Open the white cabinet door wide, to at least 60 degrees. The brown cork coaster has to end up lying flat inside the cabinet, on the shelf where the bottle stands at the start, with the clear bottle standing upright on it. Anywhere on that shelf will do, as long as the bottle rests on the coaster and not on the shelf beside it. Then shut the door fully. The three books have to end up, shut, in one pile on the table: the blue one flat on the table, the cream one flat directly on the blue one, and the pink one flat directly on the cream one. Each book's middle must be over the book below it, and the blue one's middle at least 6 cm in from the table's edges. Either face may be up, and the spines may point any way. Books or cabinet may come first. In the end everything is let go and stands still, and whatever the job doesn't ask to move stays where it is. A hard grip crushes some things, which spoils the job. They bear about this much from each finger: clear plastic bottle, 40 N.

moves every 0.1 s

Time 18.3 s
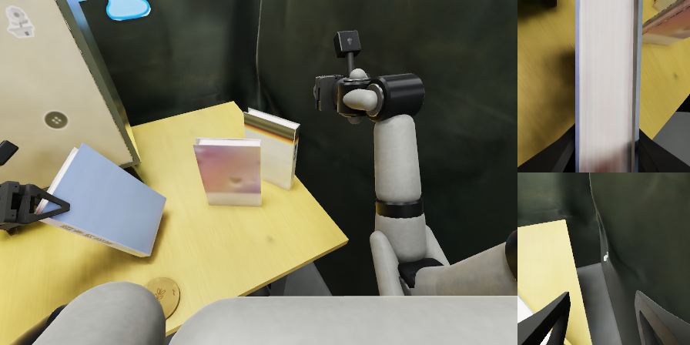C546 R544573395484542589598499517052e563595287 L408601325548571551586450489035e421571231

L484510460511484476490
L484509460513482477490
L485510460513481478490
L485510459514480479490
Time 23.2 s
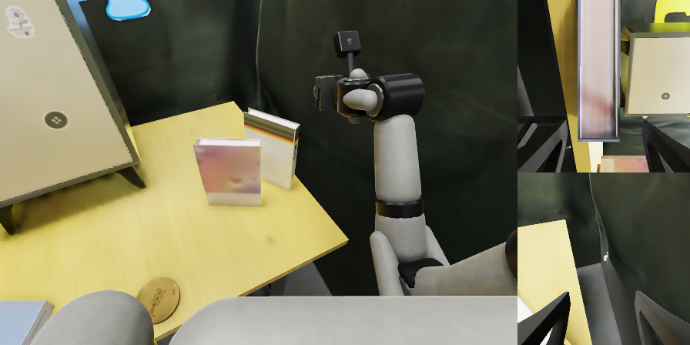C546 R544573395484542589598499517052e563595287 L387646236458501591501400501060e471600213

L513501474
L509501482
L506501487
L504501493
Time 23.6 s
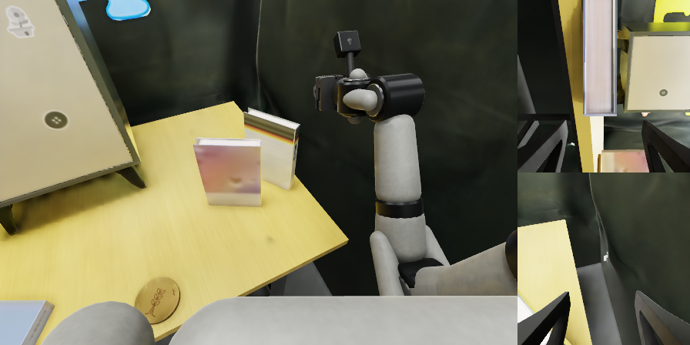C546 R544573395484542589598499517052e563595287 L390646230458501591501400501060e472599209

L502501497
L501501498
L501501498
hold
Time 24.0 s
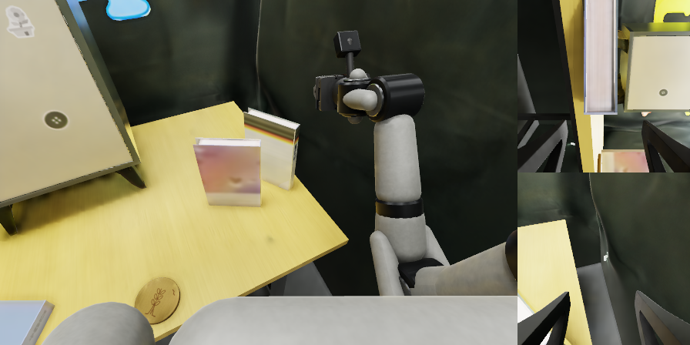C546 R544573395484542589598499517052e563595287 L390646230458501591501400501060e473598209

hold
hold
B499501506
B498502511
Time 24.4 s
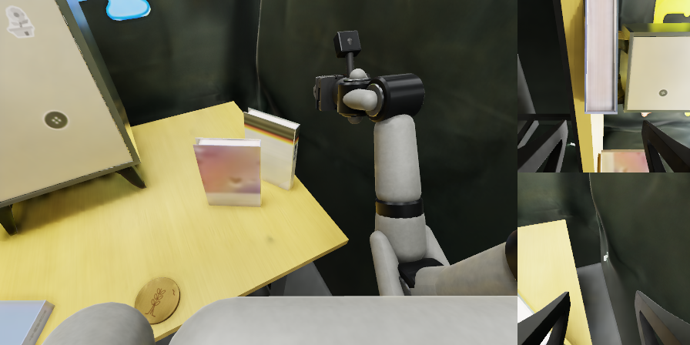C546 R543573395484542589598499518052e562595287 L390646229457501590500400501060e473598208

B496503516
B495503518
B494503519
B493503519
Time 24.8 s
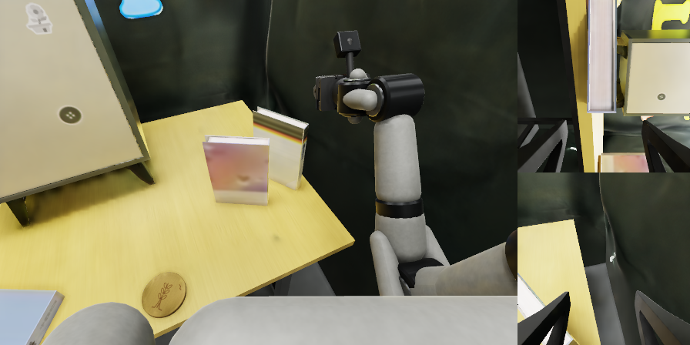C545 R537575393484542589598499518052e557597285 L385648227457501590500400501060e467600207

B493504519
B492504519
B493504519
B493504519
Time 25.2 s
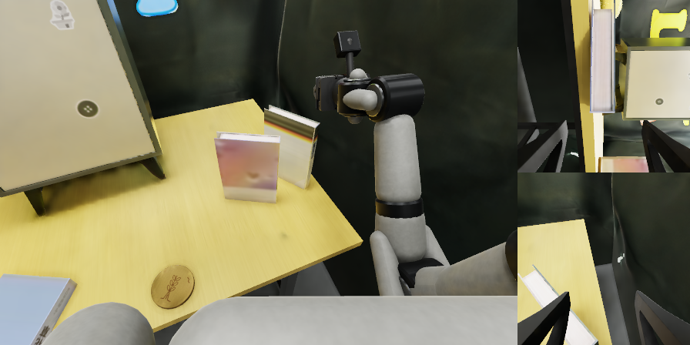C545 R538575393483542589598499519052e558597286 L386648226456501590500400501060e469600207

B493503519
B493503519
B493503518
B493504518
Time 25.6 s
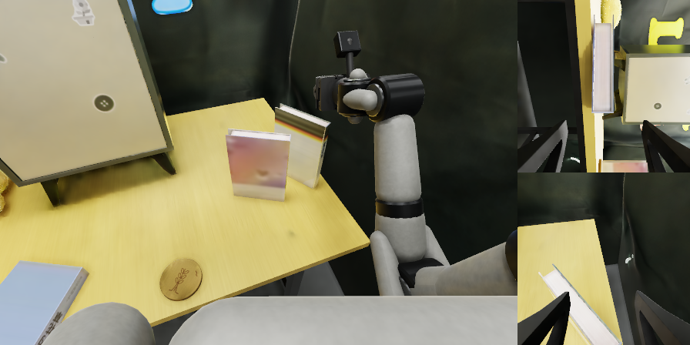C545 R538576392484542589598499518052e558598285 L387649226457501590500400501060e469601205

B493504518
B492504519
B492504519
B492504519
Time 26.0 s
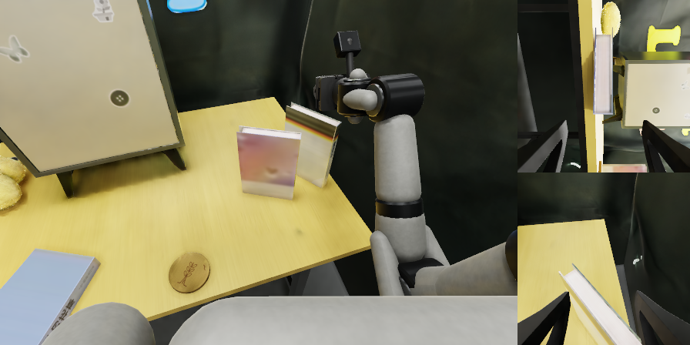C546 R537575390484542589598499518052e557597283 L385648224457501590500400501060e467600204

B493504519
B493504519
B493504519
B493504518
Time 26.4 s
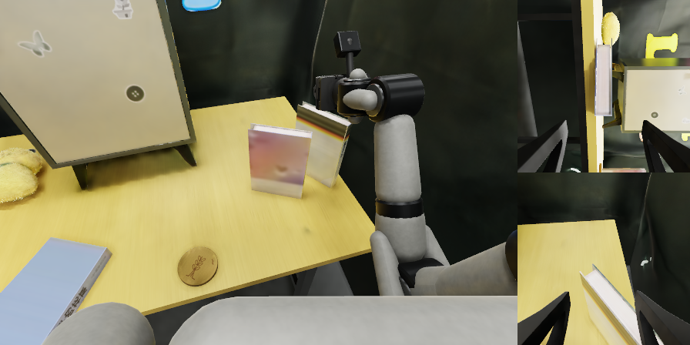C546 R532573390484542589598499518052e552595282 L380646224457501590500400501060e462598204

B493503518
B493503519
B493504519
B493504519
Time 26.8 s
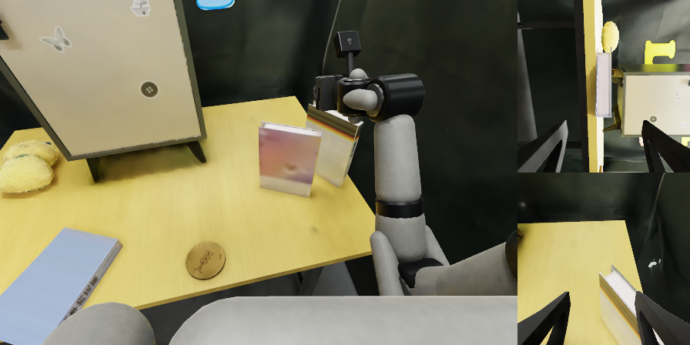C545 R539574393484542589598499518052e558596286 L386647227457501590500400501060e468599207

B493504519
B493504519
B493504518
B493504518
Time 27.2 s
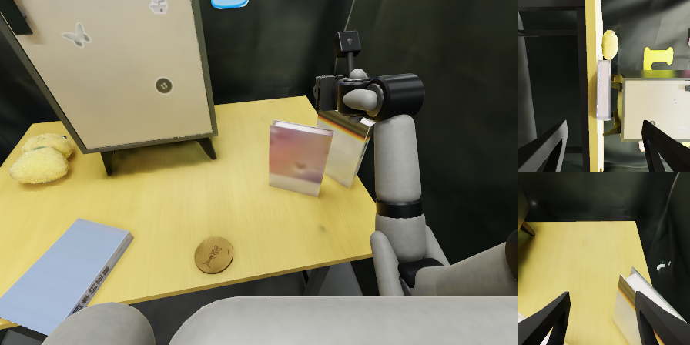C546 R533574390484542589598499517052e552596282 L380647224457501590500400501060e462600204

B493504518
B493504519
B493504519
B493504519
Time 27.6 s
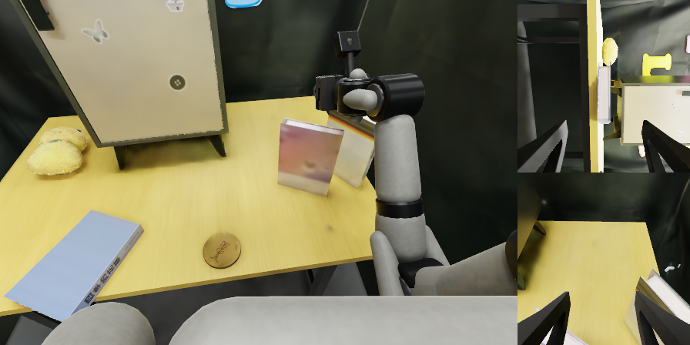C547 R538575391484542589598499518052e557597283 L385648225457501590500400501060e468601204

B493504519
B492504519
B492504519
B493504519
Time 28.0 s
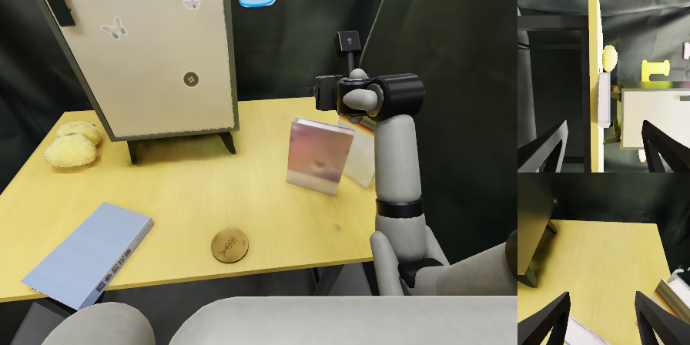C546 R542576391484542589598499518052e562598284 L391649225457501590500400501060e473601205

B493504518
B493504518
B493504518
B493504519
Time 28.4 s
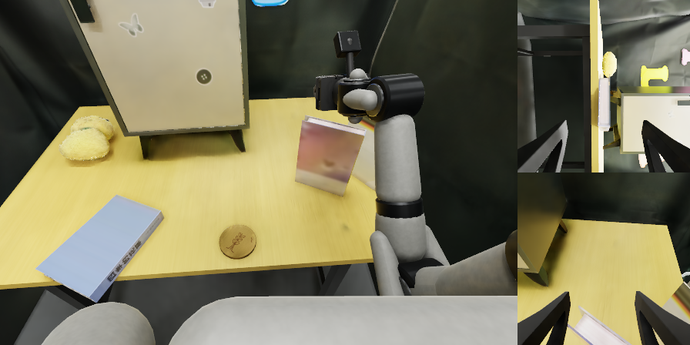C546 R543574391485542589599499517052e561596283 L388647226458501591500400501060e470599205

B493504519
B493504519
B493504519
B493504519
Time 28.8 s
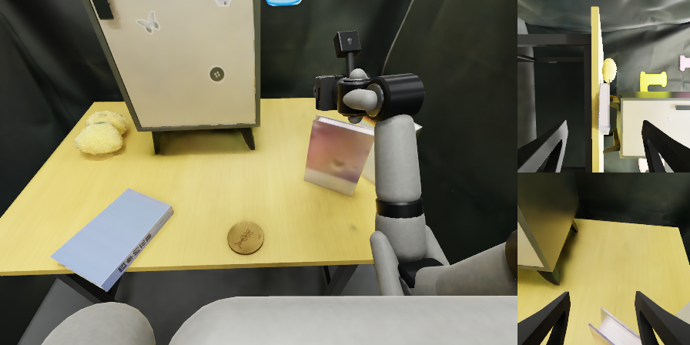C545 R538572393483542589598499519052e559594286 L387645226456501590500400501060e469597206

B493504519
B493504518
B493504519
B493504518
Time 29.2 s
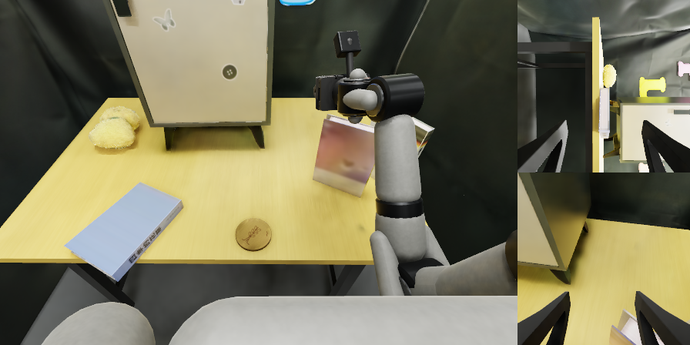C546 R539575390485542589599499517052e558597282 L386648225458501591500400501060e468600204

B493504519
B493504519
B493504519
B493504519
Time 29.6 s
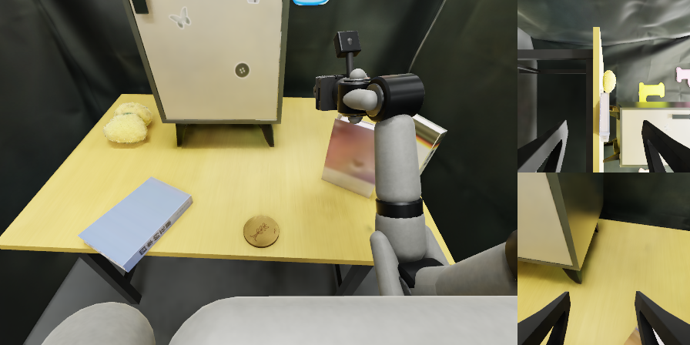C546 R539575393484542589598499518052e559597286 L387648226457501590500400501061e469601206

B493504519
B493504518
B493504518
B493504518
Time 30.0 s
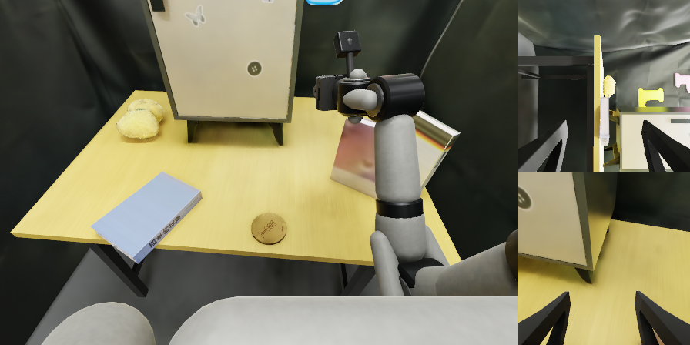C546 R535575391484542589598499518052e554597284 L382648225457501590500400501061e465600205

B493504519
B493505519
B493505519
B493505519
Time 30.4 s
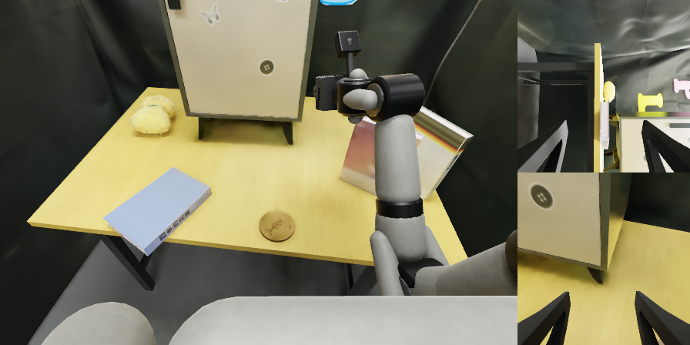C546 R539574389484542589598499518052e558596282 L386648224457501590500400501061e469600203

B493504519
B493504519
B493504518
B493504518
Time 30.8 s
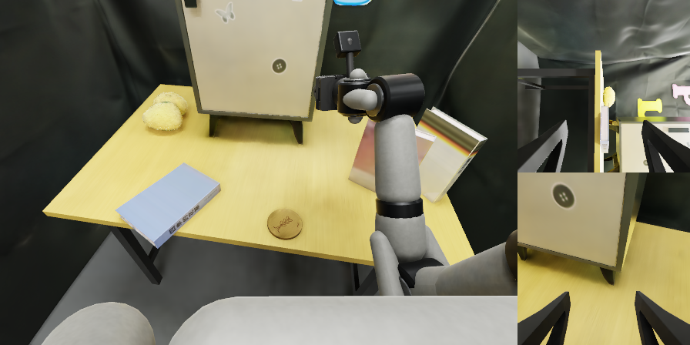C546 R538575393482542589598499520052e559597286 L388648224455501589500400501061e471600205

B493504518
B493504519
B493504519
B493505519
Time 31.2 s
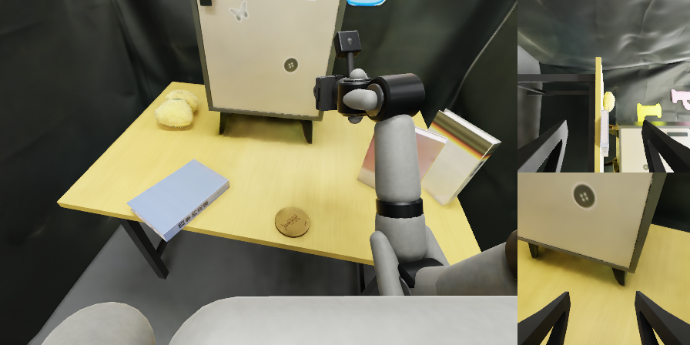C545 R536574393482542589598499520052e557596286 L387647225455501589500400501061e469599206

B494505519
B494505519
B495503513
B496502507
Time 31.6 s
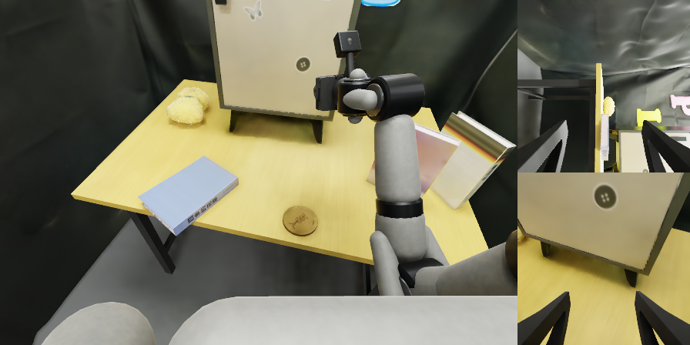C545 R537574393484542589598499518052e557596285 L385647226457501590500400501061e468600206

hold
hold
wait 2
R507501500499499499500
R513502500498498498500
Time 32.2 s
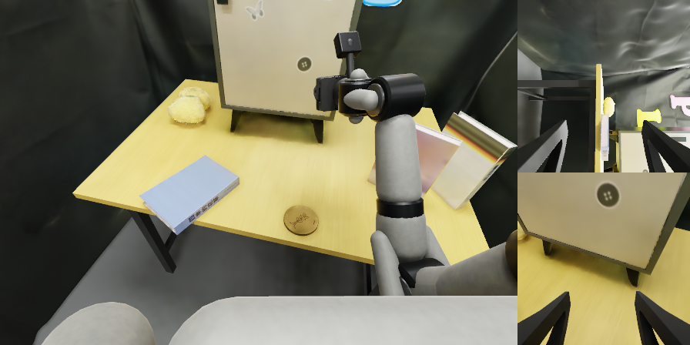C545 R539575393483543589598500519052e559596285 L385647226457501590500400501061e468600206

R526503499497495496500
R535502498496494494500
R550503497494493492500
R555504496492491491500
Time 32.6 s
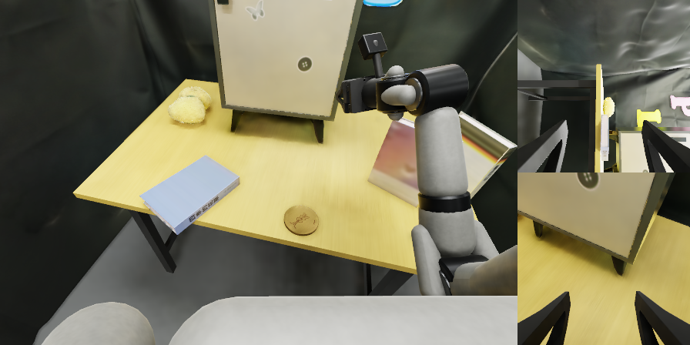C545 R554577392478551583596494529052e575591285 L385647226457501590500400501061e468600206

R563504494491493490500
R562505492489494491500
R562504489487495492500
R563502487486496492500e555449487
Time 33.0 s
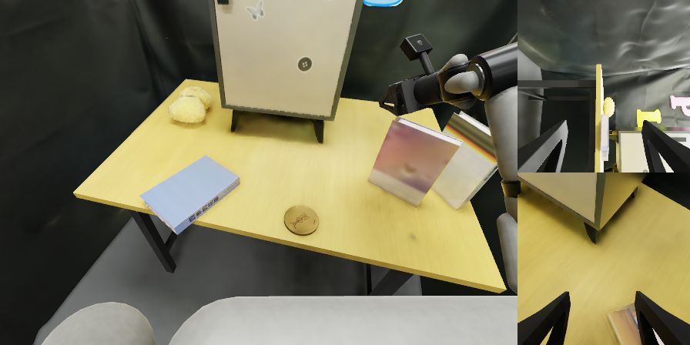C545 R576579389477564573592490537052e596580282 L385647226457501590500400501061e468600206

R563500485485498493500e549445486
R565498483485500494500
R564495481486501495500
R562496479485502496500
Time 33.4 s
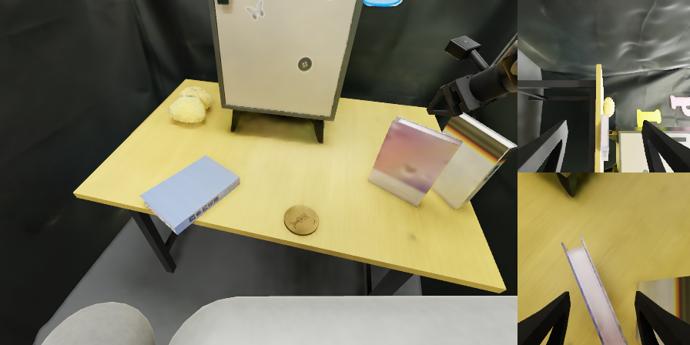C545 R602580382482580557591492540052e612560277 L385647226457501590500400501061e468600206

R560497476485503497500
R559496475486504498500
R558494474488504498500
R557493473489505497500
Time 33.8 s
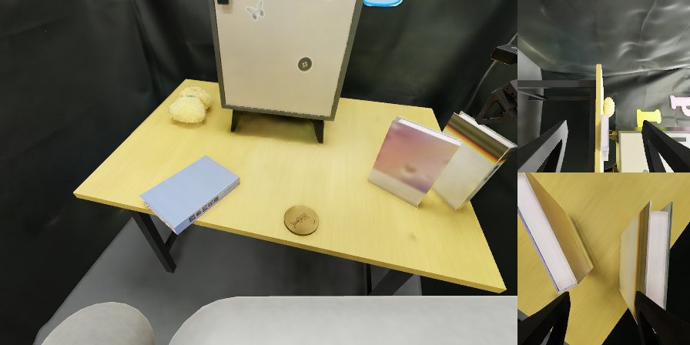C545 R627581371486591538593499536052e618540272 L385647226457501590500400501061e468600206

R550493476491505497500
R541493480493504498500
R527494487496502499500
R519495491497502499500
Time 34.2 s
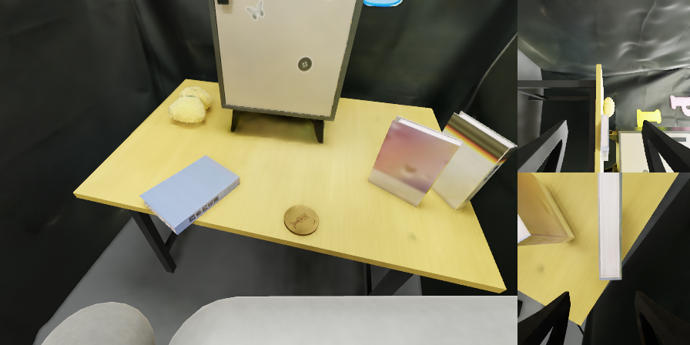C545 R642580364489595530595501531052e619533271 L385647226457501590500400501061e468600206

R509497495
R503498499
hold
hold
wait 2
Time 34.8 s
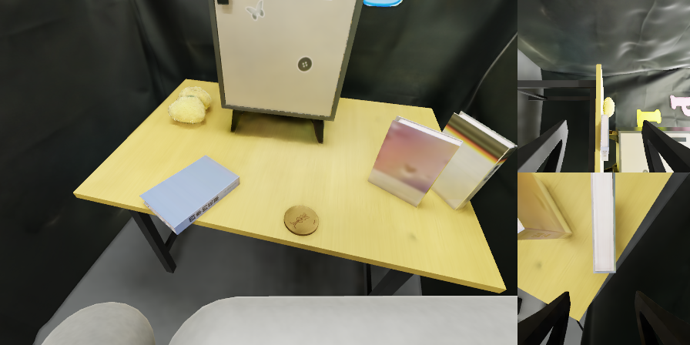C545 R644579363490595529595500531052e618532271 L385647226457501590500400501061e468600206

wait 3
R500504501
R500508503
R500516507
R496523510500499500500
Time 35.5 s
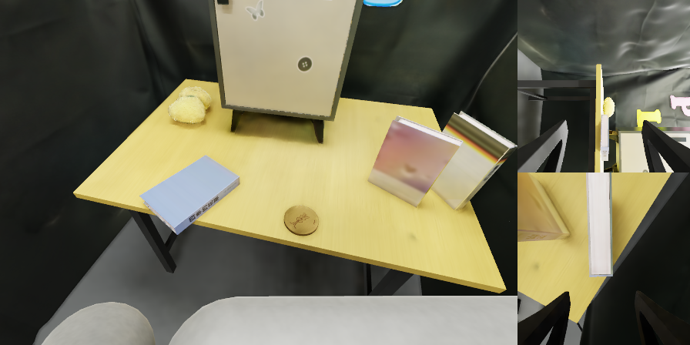C545 R644582364490595529595500531052e618534272 L385647226457501590500400501061e468600206

R494529512
R496532513501499500500
R497535511
R496534509
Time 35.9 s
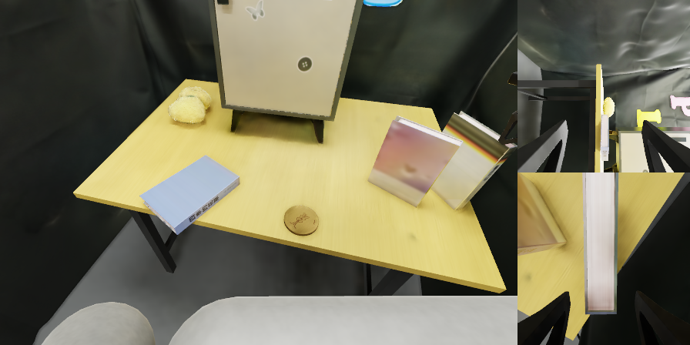C545 R643594369490595529595500532052e616541276 L385647226457501590500400501061e468600206

R497526508
R497521507
R498516505
R499513503
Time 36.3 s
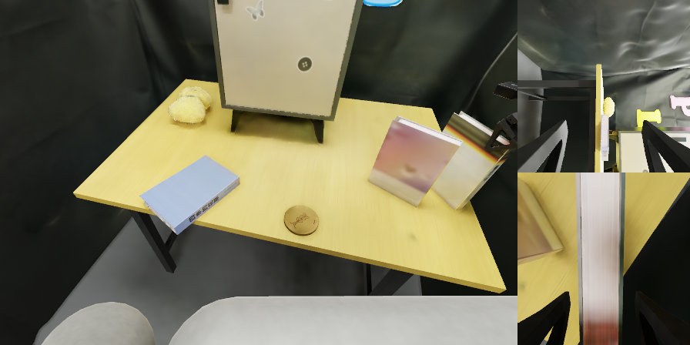C545 R642601371489595530595501532052e614545279 L385647226457501590500400501061e468600206

R500507502
R500503501
R501502500
R501502500
hold
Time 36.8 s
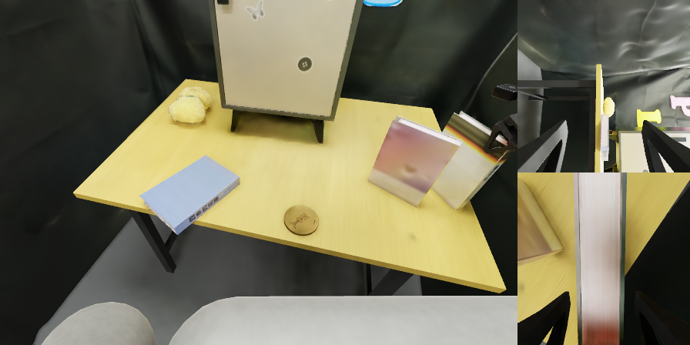C545 R641602372489595530595501532052e614546279 L385647226457501590500400501061e468600206

hold
hold
hold
hold
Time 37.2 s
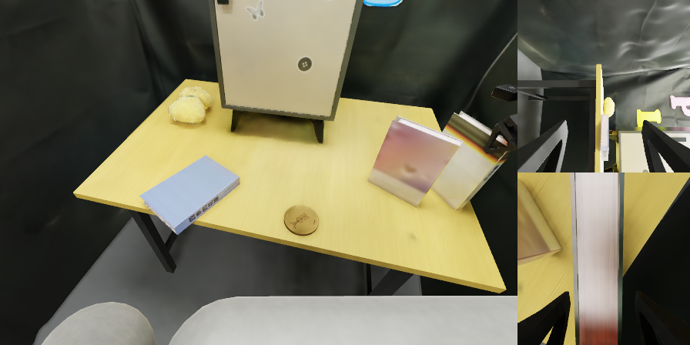C545 R642602372490595530595500532052e614546279 L385647226457501590500400501061e468600206

hold
hold
hold
R500500500500500500460
R500500500500500500460
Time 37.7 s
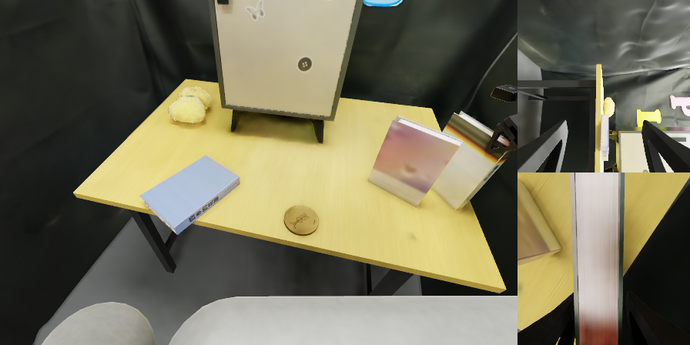C545 R642602372490595530595500532033e614546279 L385647226457501590500400501061e468600206

R500500500500500500462
R500500500500500500474
R500500500500500500474
R500500500500500500474
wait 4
R500496500
R500493499
R501485498
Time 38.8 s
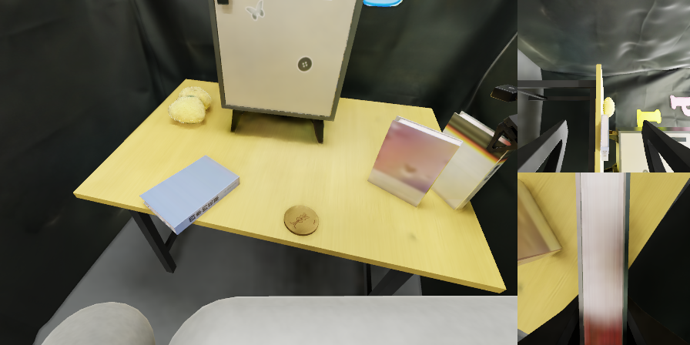C545 R641602371490595529595500532028e614545279 L385647226457501590500400501061e468600206

R500479498
R502463496502499498490
R503449497504498495490
R503433499506496492490
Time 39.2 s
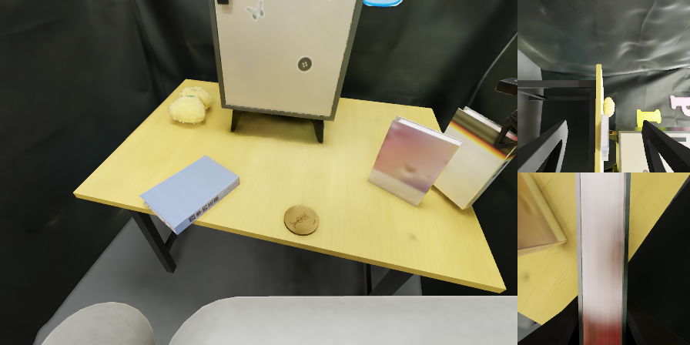C545 R640594368493596528594497535027e616541275 L385647226457501590500400501061e468600206

R504427498507496491490
R500421497508496490490
R498420495509496489490
R493421493509495490490
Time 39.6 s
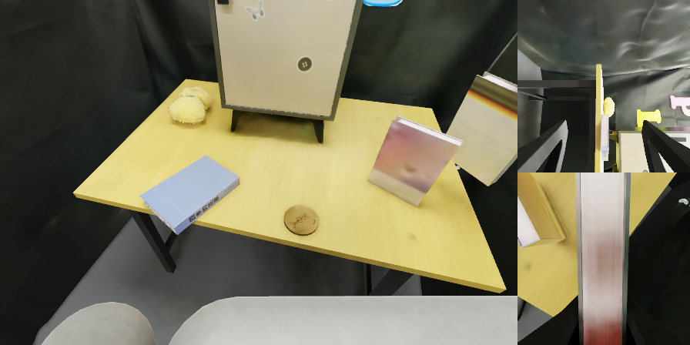C545 R637570366500594535590485541027e619529268 L385647226457501590500400501061e468600206

R492423492509495490490
R487427489508496492490
R483428488508496493490
R476430487509496494490
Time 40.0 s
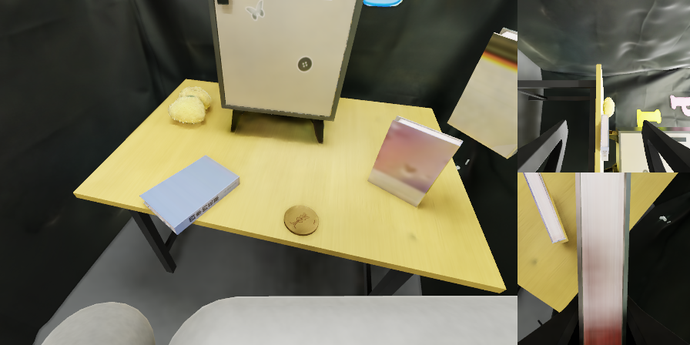C545 R629547361503591542586476546027e619515260 L385647226457501590500400501061e468600206

R473433486510496496490
R466443485508495500490
R462450485507495503490
R456465486505495507490
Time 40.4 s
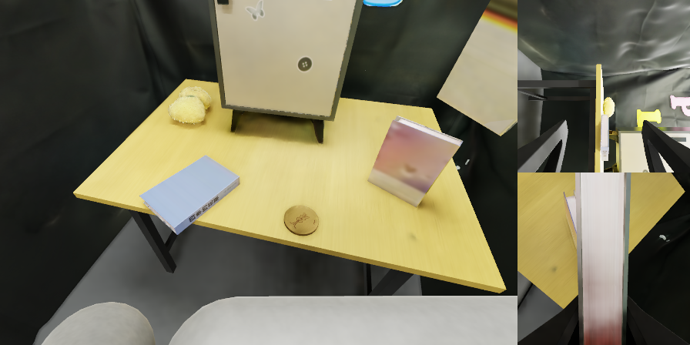C545 R616532356497588548583476550027e616504252 L385647226457501590500400501061e468600206

R452476486503495511490
R450488488501494514490
R449496491499494516490
R449505494498494518490
